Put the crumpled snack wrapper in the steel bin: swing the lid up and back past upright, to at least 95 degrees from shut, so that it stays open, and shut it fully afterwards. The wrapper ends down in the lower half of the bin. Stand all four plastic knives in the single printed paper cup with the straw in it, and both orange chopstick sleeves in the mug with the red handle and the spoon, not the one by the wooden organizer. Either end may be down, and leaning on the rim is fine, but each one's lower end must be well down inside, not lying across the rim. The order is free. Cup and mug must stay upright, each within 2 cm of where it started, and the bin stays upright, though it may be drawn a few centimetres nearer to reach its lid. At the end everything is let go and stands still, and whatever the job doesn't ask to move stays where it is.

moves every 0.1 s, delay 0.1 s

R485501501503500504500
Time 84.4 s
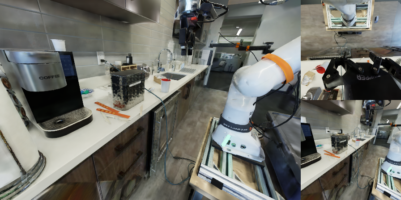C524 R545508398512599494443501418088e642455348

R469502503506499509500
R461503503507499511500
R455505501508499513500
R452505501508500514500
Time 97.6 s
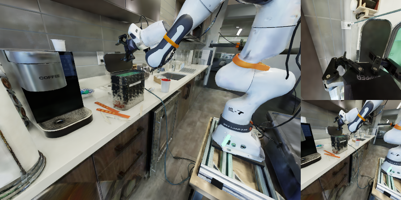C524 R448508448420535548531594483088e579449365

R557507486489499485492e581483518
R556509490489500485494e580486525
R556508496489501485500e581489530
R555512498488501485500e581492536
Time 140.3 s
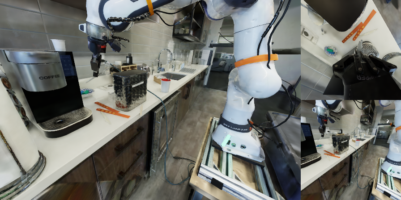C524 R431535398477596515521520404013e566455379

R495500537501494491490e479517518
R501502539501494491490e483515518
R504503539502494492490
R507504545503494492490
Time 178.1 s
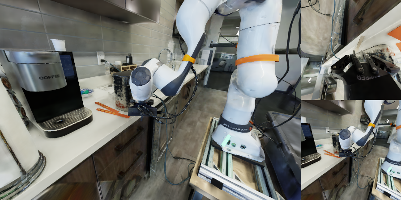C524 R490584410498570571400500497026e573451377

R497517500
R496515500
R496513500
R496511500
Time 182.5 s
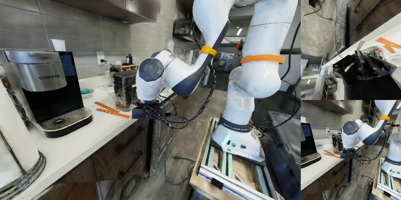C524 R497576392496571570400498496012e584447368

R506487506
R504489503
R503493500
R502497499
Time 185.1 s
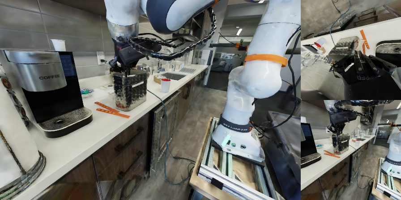C524 R473527379492583556426533441012e594445365

R462497511495486487490
R460501514495485486490
R466501513496488488490
R463504519495488489490
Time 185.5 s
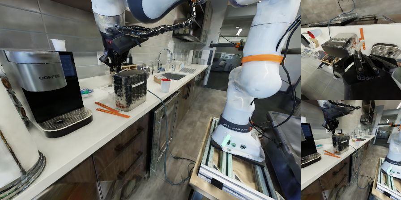C524 R463525382494586551442539429012e585447368

R461508523495487488490
R462509524495487489490
R461513527495488489490
R461515529496488489490
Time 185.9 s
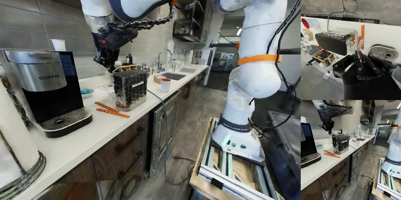C524 R454527388497588547456541420012e575450372

R460517531496487488490
R469513523497491491490
R470513526497490491490
R470513530497488490490
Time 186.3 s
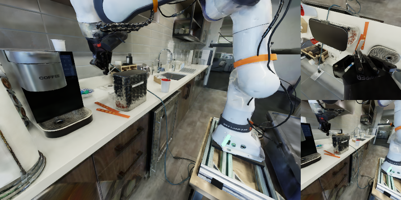C524 R445532396500591542471541413012e565456377

R471512532497487490490
R472513538497486489490
R473514542497484488490
R477512536497487489490
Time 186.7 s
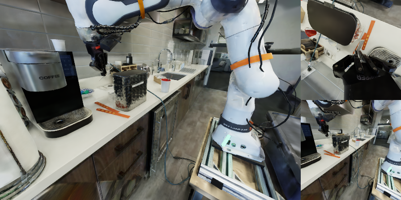C524 R439535404504592539488539409012e557462382

R481510539497486488490
R484509542497484487490
R488507535498487490490
R492506539498486490490
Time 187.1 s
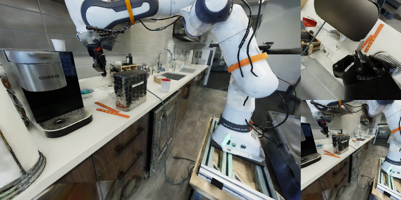C524 R435538415509593535507535406012e549469386

R497505542498484489490
R499502536499487490490
R504501539499487490490
R509500541499486489490
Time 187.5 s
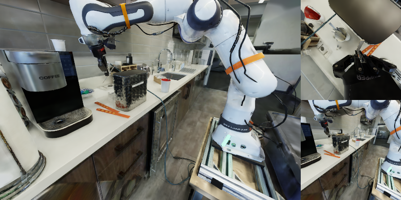C524 R436539426514594532524529407012e546475390

R510500537499487490490
R513498540499486490490
R516498542499485489490
R515498539500486489490
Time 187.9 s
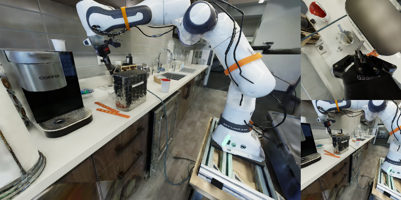C524 R440539436519593530540521411012e545477394

R517498542500485489490
R518498544500485488490
R516498541500486489490
R517498543500486489490
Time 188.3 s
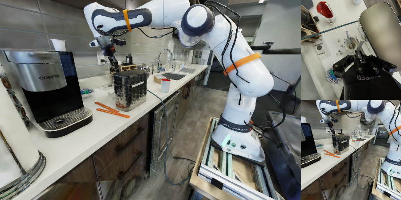C524 R447538447524593529555512417012e545479397

R517498544500485489490
R515498539501486490490
R511505532501489491490
R506512525502491492490
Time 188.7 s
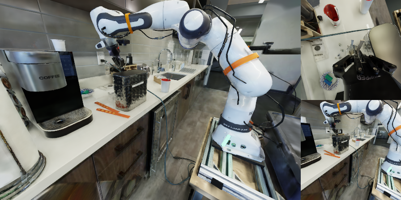C524 R453538458528591529567503426012e545481401

R500522514503494494490
R495530506504497496490
R491533501505498498490
R489534499505499499490
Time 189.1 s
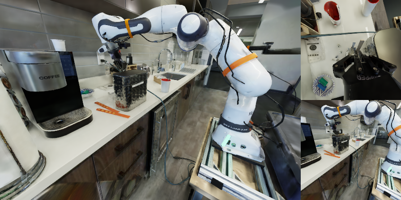C524 R454544461532591528571497430012e544484402

R489531499506499500490
R490528500507500500490
R492518502507501501490
R493516502507501501490
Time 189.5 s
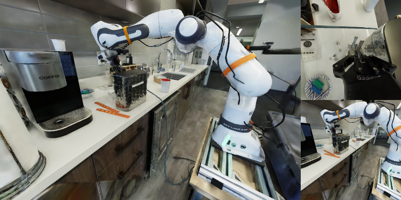C524 R452554459532591528573495431012e543486403

R493514503507501501490
R493513503507501501490
R494511504507501501490
R494510504507501501490
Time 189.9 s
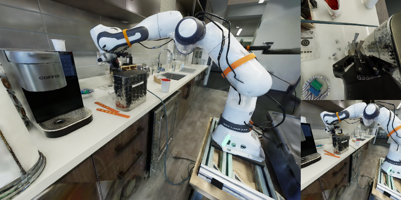C524 R451557458532591528573496431012e542487403

R494510504507501501490
R494510504507501500490
R494511504507501500490
R494511504507501501490
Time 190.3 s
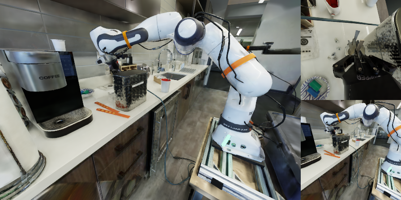C524 R451560457532591528573496432012e542488403

R494508505507501501490
R495505506507501501490
R496503507507501501515
R495502507507501501515
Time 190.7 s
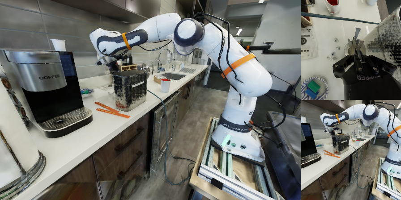C524 R450562456532591528573495431012e542488403

R496502507507501501514
R497502505506501500506
R498502502504501500500
hold
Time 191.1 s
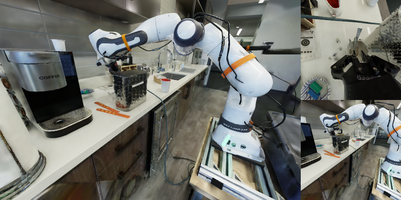C524 R449562458532589532572499431026e541489402

hold
hold
hold
hold
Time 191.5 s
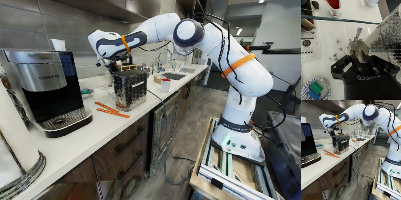C524 R449562458532589533572501430026e541489402

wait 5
R496481494499501501500
R491462488499501502500
R486452478498504506516
R482451467496506508516
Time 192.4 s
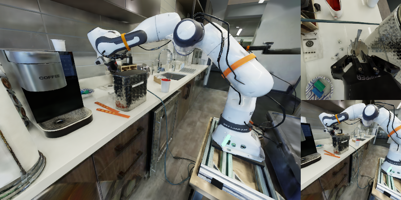C524 R447558458530589534571503430028e541489401

R480463458494510511513
R480474453493513513500
R486486461494511511500
R485491461494511512500
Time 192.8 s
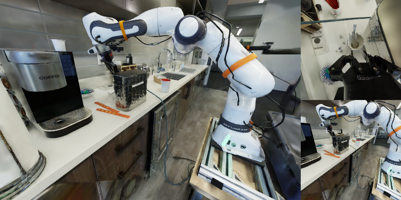C524 R440547448521593529565509424043e540487398

R483494460494512514500
R488496464495511512500
R491495460494512513500
R494494456494513514500
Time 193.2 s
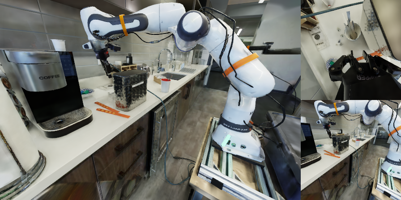C524 R432545438511596524554515417043e542483396

R499495462495511512500
R505495459495511512500
R508497455495512513500
R511498461495510511500
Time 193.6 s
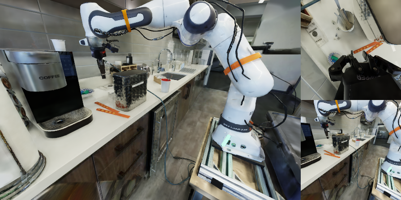C524 R427544428498598520542519411043e547476395

R518499458495511511500
R522500455495511512500
R523500459496510510500
R529501458496511510500
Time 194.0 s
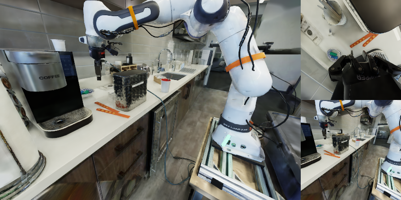C524 R426544416486598516531520407043e554467393

R532501456496511511500
R533502457496511511500
R537503457497511511500
R540503458497511511500
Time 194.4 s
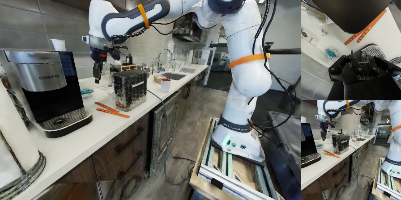C524 R429545404476596515519519404043e563459388

R542503457497511511500
R536502469498508508500
R536502470498509508500
R535502468497509509500
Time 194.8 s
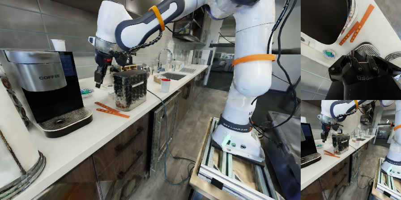C524 R436547392467593515508518402043e572452382

R536504464497510511500
R541510465497512513500
R545514470497513515500
R539512481498511512500
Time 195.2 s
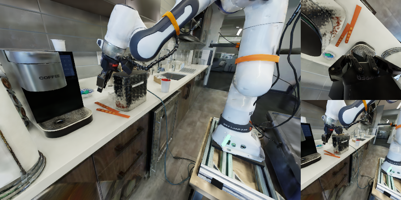C524 R443549382457589514497514401043e579449376

R539518494498511512500
R534519505499511512500
R528516509499509510500
R524514510498508508500
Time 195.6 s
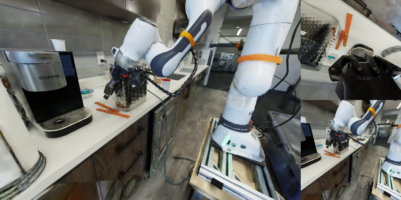C524 R452556377448583517485511402043e584447373

R519513512498508508500
R515509512499507507500
R514512515499507508500
R511512514498506507500
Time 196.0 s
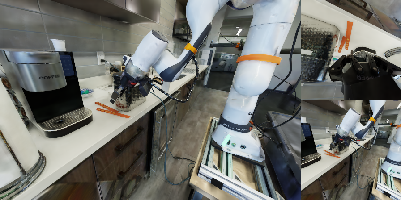C524 R458561380443580520478508403042e585447375

R511516515498506507500
R506513513498505506500
R504520514497505507500
R502524514498506508500
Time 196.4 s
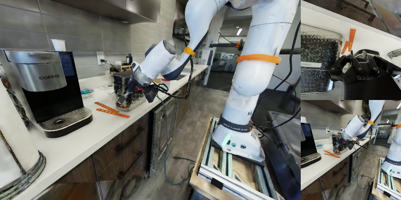C524 R464567383439577522473506404042e584447376

R501526515498506508500
R497521512498505507500
R492517507499504506500
R490514504500503505500
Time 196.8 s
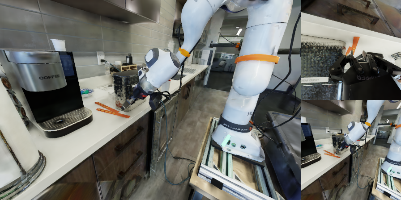C524 R468575387437574523468502405042e581448379

R489512503500502504500
R490511503500501504500
R491509503501501503500
R490508503501501503500
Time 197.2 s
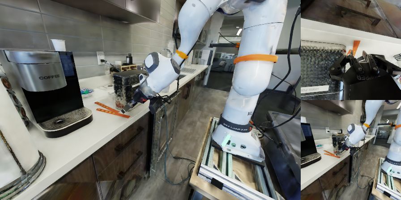C524 R468579388436573524466500406042e578449380

R491507503501501503500
R491507503501501503500
R491505503501500503500
R491503503501500503500
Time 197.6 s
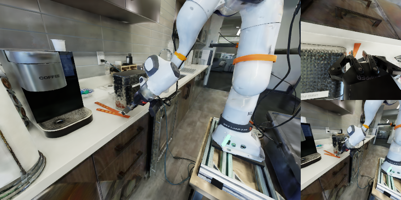C524 R468582388436573524465500406042e577450382

R491500503501500503500
R491498502501500503500
R490497502501500503500
R490496502501500503500
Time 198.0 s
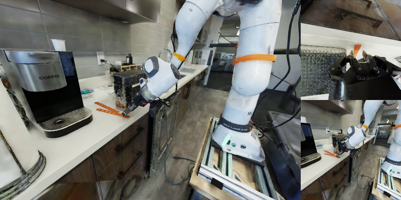C524 R468583388435572524465500406042e576451383

R492497501
R494499501
R497500501
hold
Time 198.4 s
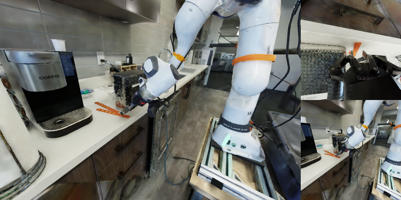C524 R466582389434571525465500406042e576451383

hold
hold
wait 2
R501505500
R501510500
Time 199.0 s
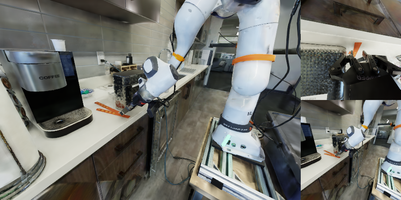C524 R466583389434571524465500406042e575451384

R502513499
R502515499
R502515499
R502515500
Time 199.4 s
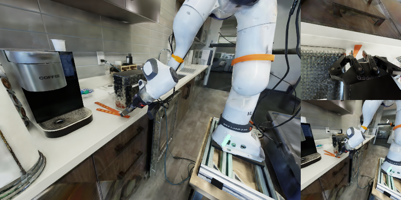C524 R466586389433570524466500406042e573452385

R501510500
R501506500
R501503500
R501502500
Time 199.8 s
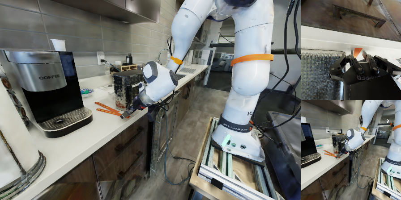C524 R466588389433570524466500406042e572453386

R501502500500501500460
R501502500500501500460
R502503499500500499461
R503503498499500499471
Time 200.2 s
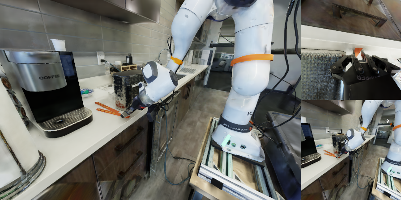C524 R465588389433570525465500406025e572453386

R503504498499500499481
R503504498499500499483
R503504498499500499483
R503504498499500499483
R503504498
R503504498
R503504498
R503504498
R506489496
R508474495
R511460493
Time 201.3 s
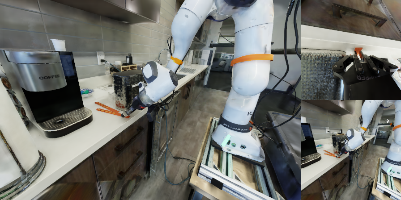C524 R465588389433570525465500406017e572453386

R511445496
R509449501503500501490
R507459505504500502490
R507472506505500501490
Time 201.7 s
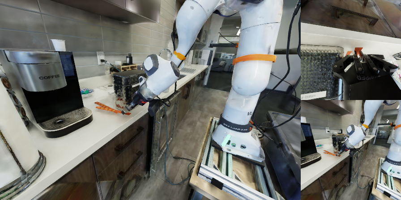C524 R467580386434572522466497406017e577450382

R506482506504501501490
R504486506503501500490
R502486506503500501490
R501486506503500501490
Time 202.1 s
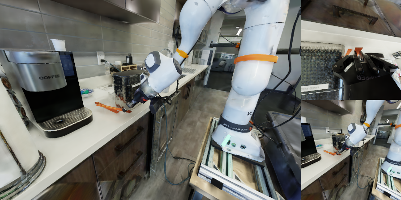C524 R468577386434572523465498406017e580448379

R502489504
R502493502
R501497501
hold
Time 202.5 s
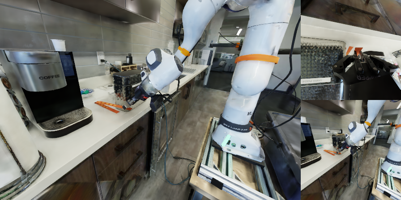C524 R468574387434571525465500406017e583447377

R499502500
R499503500
R499503500
R499503500
R499503500
R499503499
R499503499
R499503499
R498502499
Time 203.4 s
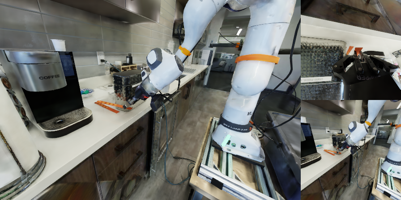C524 R469574388434571525465500406017e583447377

R498502499
R498500499
R497499499
R497499499
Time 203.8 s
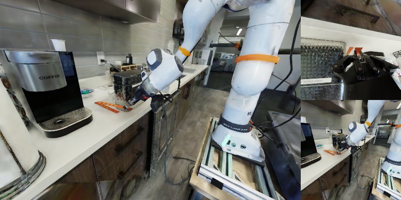C524 R469574387434571525465500406017e583447377

R497499499
R498499499
hold
hold
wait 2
